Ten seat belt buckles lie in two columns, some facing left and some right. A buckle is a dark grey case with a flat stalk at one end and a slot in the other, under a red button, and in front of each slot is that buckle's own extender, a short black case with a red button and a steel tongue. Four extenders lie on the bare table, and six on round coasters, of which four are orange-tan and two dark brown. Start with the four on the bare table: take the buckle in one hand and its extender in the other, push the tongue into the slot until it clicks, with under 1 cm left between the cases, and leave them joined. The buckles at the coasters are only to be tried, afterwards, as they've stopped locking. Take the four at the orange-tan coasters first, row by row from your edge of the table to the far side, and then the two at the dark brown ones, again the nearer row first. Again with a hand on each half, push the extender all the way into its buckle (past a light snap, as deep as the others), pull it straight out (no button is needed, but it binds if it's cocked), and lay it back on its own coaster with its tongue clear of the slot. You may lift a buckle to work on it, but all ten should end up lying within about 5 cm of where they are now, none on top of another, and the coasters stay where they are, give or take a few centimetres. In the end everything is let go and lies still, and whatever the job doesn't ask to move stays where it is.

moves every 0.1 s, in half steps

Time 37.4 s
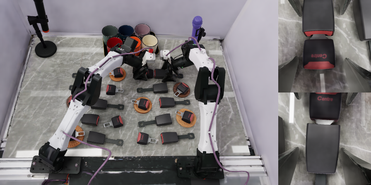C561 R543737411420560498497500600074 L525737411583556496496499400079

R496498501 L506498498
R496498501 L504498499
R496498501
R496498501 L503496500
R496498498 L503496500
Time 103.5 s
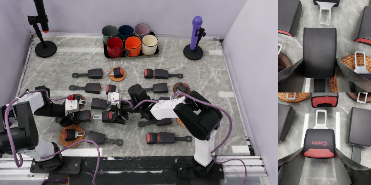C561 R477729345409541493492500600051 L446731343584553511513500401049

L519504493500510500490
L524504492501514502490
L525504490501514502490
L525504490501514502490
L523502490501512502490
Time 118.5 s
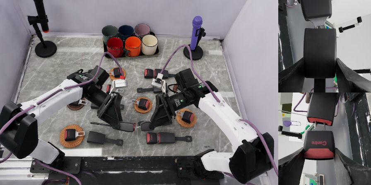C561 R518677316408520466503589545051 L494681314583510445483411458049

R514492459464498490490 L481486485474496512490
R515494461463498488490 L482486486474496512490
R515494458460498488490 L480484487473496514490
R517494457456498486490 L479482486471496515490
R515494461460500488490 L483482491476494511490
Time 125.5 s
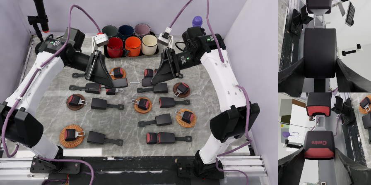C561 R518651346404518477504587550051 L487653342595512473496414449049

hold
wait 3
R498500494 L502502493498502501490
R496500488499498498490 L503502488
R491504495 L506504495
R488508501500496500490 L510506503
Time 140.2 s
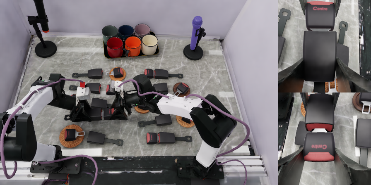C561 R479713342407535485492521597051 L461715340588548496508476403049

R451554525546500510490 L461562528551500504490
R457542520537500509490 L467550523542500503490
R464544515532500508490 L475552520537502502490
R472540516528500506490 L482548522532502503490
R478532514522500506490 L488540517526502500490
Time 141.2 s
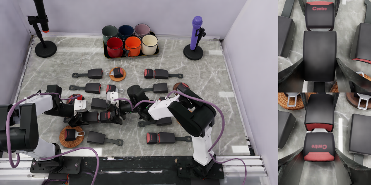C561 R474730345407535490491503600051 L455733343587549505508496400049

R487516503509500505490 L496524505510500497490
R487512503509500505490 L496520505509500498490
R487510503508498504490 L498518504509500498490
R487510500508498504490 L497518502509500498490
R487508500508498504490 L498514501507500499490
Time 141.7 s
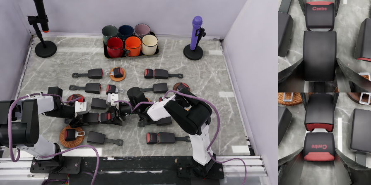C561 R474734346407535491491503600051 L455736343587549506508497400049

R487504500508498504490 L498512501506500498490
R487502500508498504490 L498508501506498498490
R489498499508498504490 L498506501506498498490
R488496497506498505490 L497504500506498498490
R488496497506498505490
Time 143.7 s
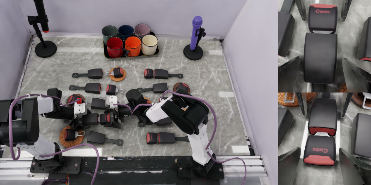C561 R472735345406533490489499599068 L455737344588547508509501400074

L497504502
L497502502
hold
hold
L501498504
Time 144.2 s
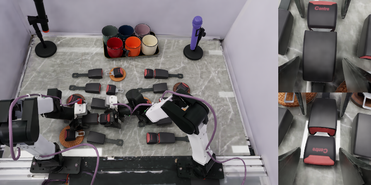C561 R472735345406533490489499599068 L455738343587549508509500400074

L501498504
L501498504
L501498504
L501498504
L501498504
R498466501 L501468504
R500434500 L500440503
R500404500 L500412503
R498374501 L500400497
R505382506502510503500 L505420494493500508500
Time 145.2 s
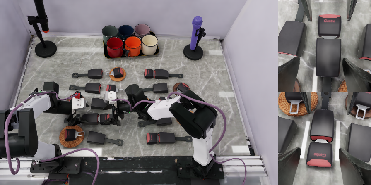C561 R471723345406532491489498599068 L454726347587549511508507401074

R518414507500518500500 L510442490486502518500
R541456514495530496500 L519466508484502532500
R558480523491538495500 L521480527485500542500
R577490534489544496500 L524488550487498548506
R584486544492548499500 L522494564488494553506
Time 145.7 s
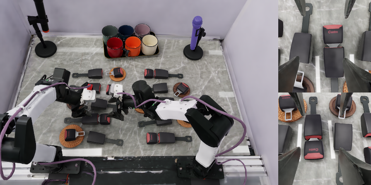C561 R478715350406533507506498600068 L461717351577564503499505400077

R585482548494548502500 L521502570489492554505
R584478546497548502500 L519504571493492556500
R582480548499548506500 L517506571496492556500
R581482549499546506500 L515506572496494556500
R581488549501546507500 L512510571498494557500
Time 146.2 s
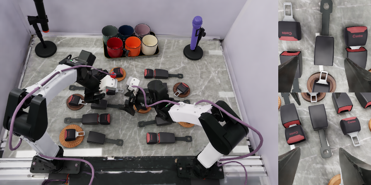C561 R494714359411534531533500594068 L469717366553585500495503400079

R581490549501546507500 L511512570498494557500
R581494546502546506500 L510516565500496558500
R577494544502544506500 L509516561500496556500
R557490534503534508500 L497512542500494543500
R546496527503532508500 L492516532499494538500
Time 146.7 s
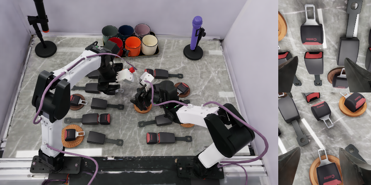C561 R507715368421534552555500584068 L475719379528596499492502400079

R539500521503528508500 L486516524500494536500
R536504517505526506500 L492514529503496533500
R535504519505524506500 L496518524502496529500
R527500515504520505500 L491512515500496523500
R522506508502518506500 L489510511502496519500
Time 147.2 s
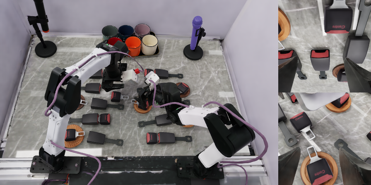C561 R512716372428532561564499577068 L476722384513599499491500400079

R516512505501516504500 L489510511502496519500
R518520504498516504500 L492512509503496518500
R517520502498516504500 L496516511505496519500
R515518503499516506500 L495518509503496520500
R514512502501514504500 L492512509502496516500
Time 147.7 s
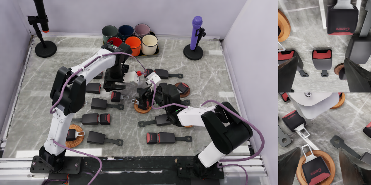C561 R514719373432532566570500572068 L477725385505600500490500401079

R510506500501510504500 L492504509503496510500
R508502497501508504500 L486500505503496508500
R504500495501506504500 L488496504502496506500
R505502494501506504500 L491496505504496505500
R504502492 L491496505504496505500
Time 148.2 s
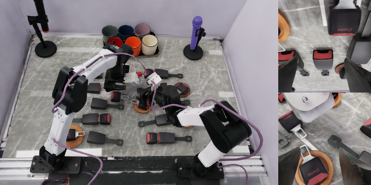C561 R515720373434531568572500570068 L476726385502600500490500401079

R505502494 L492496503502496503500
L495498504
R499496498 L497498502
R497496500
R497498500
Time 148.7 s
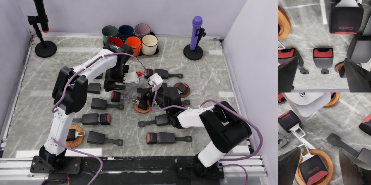C561 R516720373435530570574501568068 L476726385500600501491501400079

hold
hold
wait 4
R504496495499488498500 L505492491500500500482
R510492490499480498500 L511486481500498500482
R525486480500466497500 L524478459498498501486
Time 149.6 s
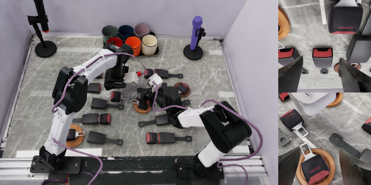C561 R516720372432530567570501571068 L476726385500600500492500400063

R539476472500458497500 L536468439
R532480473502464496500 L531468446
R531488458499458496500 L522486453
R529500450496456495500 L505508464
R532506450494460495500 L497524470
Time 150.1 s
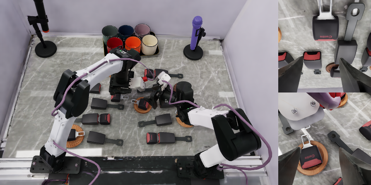C561 R524715370421529554557500582068 L481724377499600499491499400062

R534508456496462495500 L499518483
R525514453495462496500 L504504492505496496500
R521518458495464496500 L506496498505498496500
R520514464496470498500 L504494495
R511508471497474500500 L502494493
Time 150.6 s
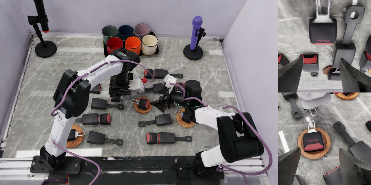C561 R529717365414531541543500590068 L481727376499600499493499400062

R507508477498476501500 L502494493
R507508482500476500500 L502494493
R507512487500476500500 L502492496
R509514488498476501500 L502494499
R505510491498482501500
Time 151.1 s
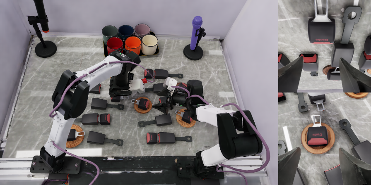C561 R531719363411532532533499594068 L482725375500600500493500400062

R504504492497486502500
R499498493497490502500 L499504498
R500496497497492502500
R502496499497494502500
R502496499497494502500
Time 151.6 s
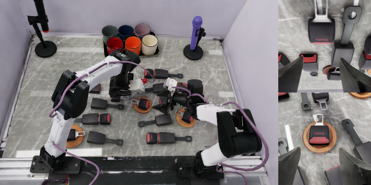C561 R531719363409531529530499595068 L482726375500600500493500400062

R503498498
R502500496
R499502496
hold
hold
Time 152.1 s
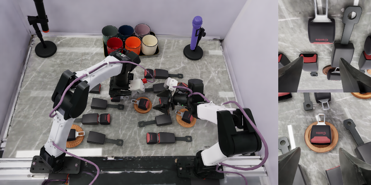C561 R531719362409531526528501596068 L482726375500600500493500400062

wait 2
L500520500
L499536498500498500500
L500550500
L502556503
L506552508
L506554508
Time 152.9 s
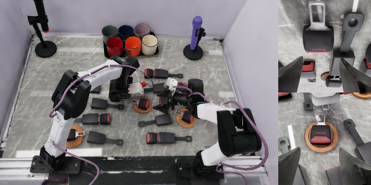C561 R531719362409531526528501596068 L481732374500600500494500400062

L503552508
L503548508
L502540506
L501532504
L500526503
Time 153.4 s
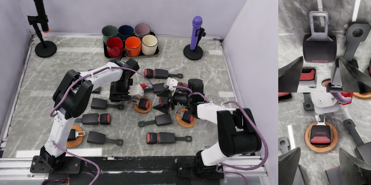C561 R531719362409531526528501596068 L482737375501600501494502400062

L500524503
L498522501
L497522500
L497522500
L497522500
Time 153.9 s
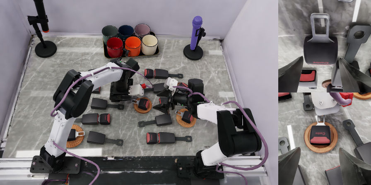C561 R531719362409531526528500596068 L482738375501600501494501400062

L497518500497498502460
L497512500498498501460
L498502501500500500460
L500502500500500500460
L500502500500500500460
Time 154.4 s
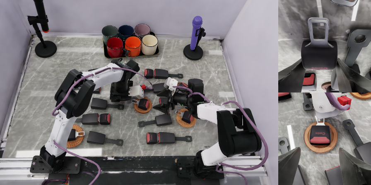C561 R531719362409531527528500596068 L481739375500600500494500400051

hold
L500488500
L500474500
L500460500
L500446500
L501442502
L505440506
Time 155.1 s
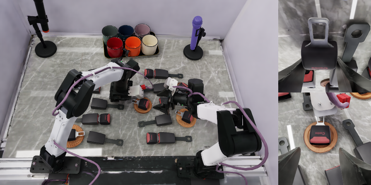C561 R531719362409531527528500596068 L481737374498600498494498400051

L505448506503470498490
L505454506503442498490
L506458508505408496490
L504468505503386498490
L498480501499372498490
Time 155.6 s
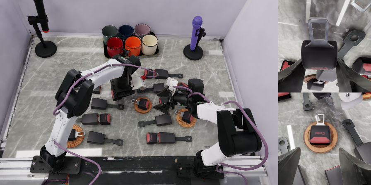C561 R531719362409531527528500596068 L483734374500600500531500405051

L494482502499362498490
L496480505499358498490
L499476506502356499490
L503476508503356498490
L505476509503356498490
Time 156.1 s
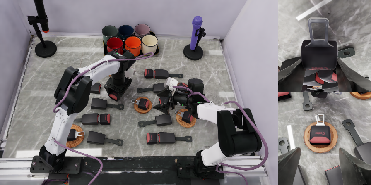C561 R531719362409531527528500596068 L482734373499600499591501458051

L505476509503356498490
L503476508503356498490
L501476504503356498490
L502468509505356496490
L505458516509366495490
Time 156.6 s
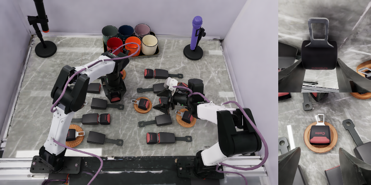C561 R531719362409531527528500596068 L483737371496600494593505537051

L507452522512374493490
L509456521514402495490
L506460518511424494490
L511462517509438495490
L513464513509442495490
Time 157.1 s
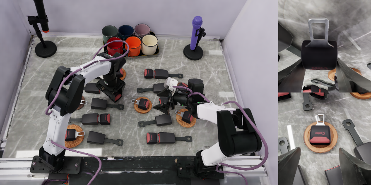C561 R531719362409531527528500596068 L484736373498600496562504579051

L515464509509444495490
L516462508509444495490
L515460509509450495490
L515460509509454495490
L512470506506470495490
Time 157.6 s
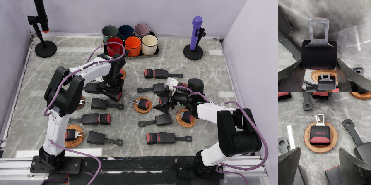C561 R531719362409531527528500596068 L486736374498600496535504594051

L508480504506482495490
L507488502506490495490
L507492502506496495490
L507492502506498495490
L509490505506500495490
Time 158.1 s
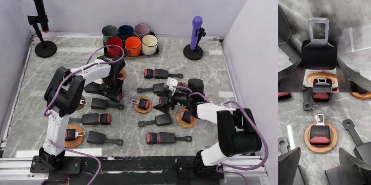C561 R531719362409531527528500596068 L486739375498600497529503596051

L508492504506500495490
L507494502505500496490
L506496501
L504496499
L503498498
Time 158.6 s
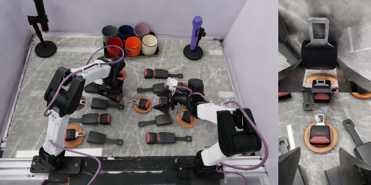C561 R531719362409531527528500596068 L486739375499600498529502596051

L503498498
L503498498
L503498498
L503498498
L503498498
L503498498
L503498498502500499514
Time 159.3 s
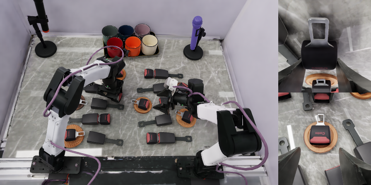C561 R531719362409531527528500596068 L486739375500600499529501596051

L503498498500500500512
L503498498500500500511
L503492500
L500492503
L498492504
L498492504
L498492504
L500492503
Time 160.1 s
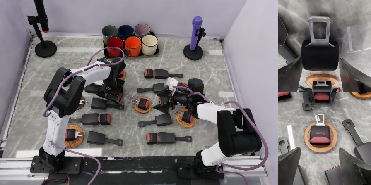C561 R531719362409531527528500596068 L487740374500600499529501596062

L498492504
L499492506
L502494506
L502496503
hold
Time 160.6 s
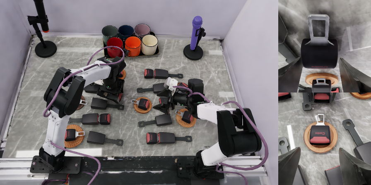C561 R531719362409531527528500596068 L487739375500600499529501596062

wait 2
L500468500
L500438500
L500438500
L499422498
L495412494
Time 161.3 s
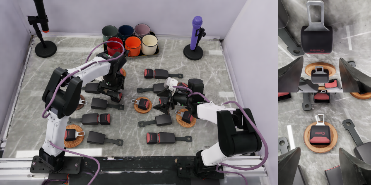C561 R531719362409531527528500596068 L487731376500600500529500596062

L494430492
L495440491
L492456486
L493470488497528502500
L495478494500554500500
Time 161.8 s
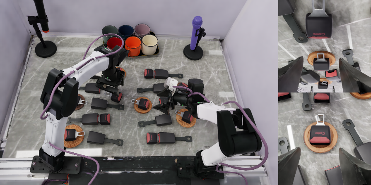C561 R531719362409531527528500596068 L487722376500600500533500594062

L498486494500588500500
L497500492500610503500
L495512491496624505500
L491522489495632506500
L490522487495636506500
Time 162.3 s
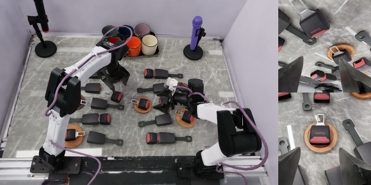C561 R531719362409531527528500596068 L487719376501600502580498560062

L492518486496638505500
L495514486496640505500
L497514490498640504500
L497516492496640505500
L495516494496640505500
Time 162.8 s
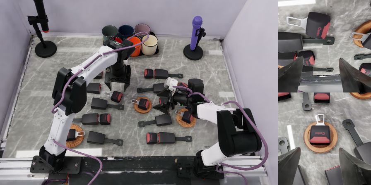C561 R531719362409531527528500596068 L486719375500600502599500486062

L496516495498640504500
L498516497498640504500
L497516500498630504500
L498516501498622504500
R490494503500502500512 L494514505505592496500
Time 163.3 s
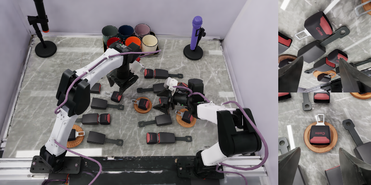C561 R531719362409531527528500596070 L485719374500600501564501424062

R476490506500502500512 L489512506509566485500
R451482515500502500509 L477506510513546477500
R429472522 L477488520519538465500
R428470531 L482478532523528462500
R425474537503508500500 L477482536523526462500
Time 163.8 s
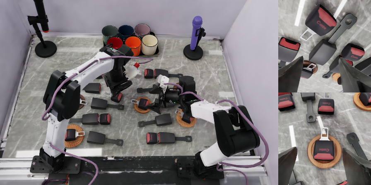C561 R520716363408531524526501597080 L479719373511599504544499410062

R424482539503510500500 L479492532519524463500
R418482541503510500500 L478500527517526464500
R440486534503510500500 L488500524514522472500
R440486536504510502500 L488498524515522471500
R435490537504510502500 L488496524516524468500
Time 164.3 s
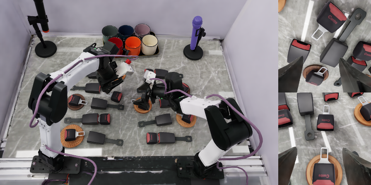C561 R507715367409532525527502596080 L474718377527596509535499406062

R416492542504508502500 L477498520513524465500
R435492530504506502500 L482496519511520471500
R439500532505508504500 L483496521513522467500
R439510535505510504500 L485500517513526465500
R431514538505508504500 L479502512512526463500
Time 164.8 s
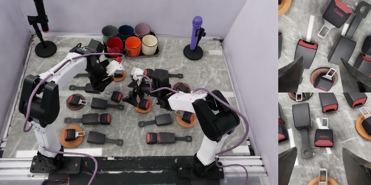C561 R494717371409533526528502596080 L467718379542591509527497404062

R433524531505506504500 L466500518515526458500
R447526526506508505500 L466498521516530452500
R468514524508508504500 L462502522516534445500
R482502522508508504500 L463504521516536445500
R489484519509506505500 L482510509510532454500
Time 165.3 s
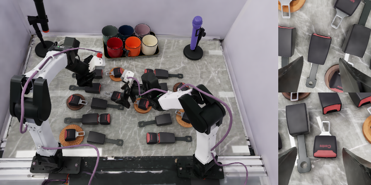C561 R487724373410535527530503595080 L455717385562577511517500401062

R489476519511504507500 L494524499505532458500
R489480516509502505500 L502524499503530462500
R491482515509502505500 L497520502503526462500
R491486512506502505500 L492512509504520466500
R495494506 L499504506506514472500
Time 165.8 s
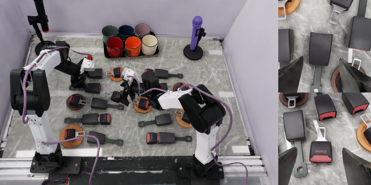C561 R486721375409531529531500595080 L452722386574567502504498400062

L507504499505514474500
L509508498503512475500
L506514501500510474500
L501518502499510473500
L503516500500508474500
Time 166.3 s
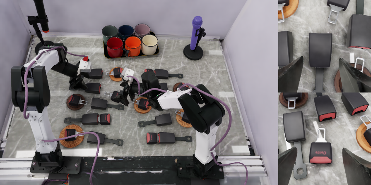C561 R486721375409530529531500595080 L451724386580561498498499400062

L506508501501506479500
L507502499501504482500
L510498500501502484500
L508498501499502486500
L508500501500500487500
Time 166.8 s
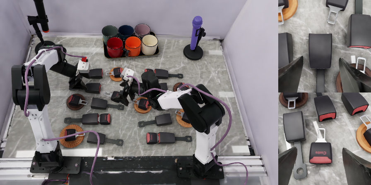C561 R486721375409530529531500595080 L451725386582558496495500400062

L507502502499500488500
L506502501499500488500
L504502499498500491500
hold
L503496500
